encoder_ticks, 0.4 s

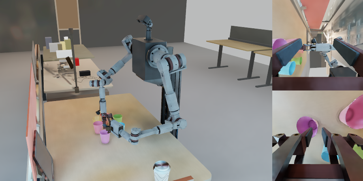R joints 149 -109 -145 -57 43 97 70, 453 134 112, 2 16 -99, -18 -97 -16, 26. L joints -77 -78 80 -102 -109 77 -2, 483 247 226, 34 -94 8, 0 9 100, 78. Torso joints 623. Base. Head 0 50. Camera 802 1667 956, -34 -88 -34, -93 36 0
3749,810,398,1397,2542,3150,2846,26,1166,1162,2953,888,813,2927,2022,78,623,0,0,2048,2048,2617

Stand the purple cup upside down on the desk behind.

3760,793,392,1423,2540,3155,2845,28,1166,1162,2953,888,813,2927,2022,78,623,0,0,2048,2048,2616
